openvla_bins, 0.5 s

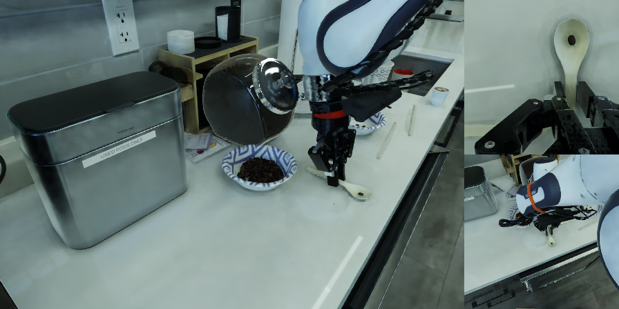R 213 47 647, 19 92 35, -73 37 -58, 22. Camera 405, 0 -84 -54

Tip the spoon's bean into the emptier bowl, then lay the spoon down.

128 128 128 128 128 129 0
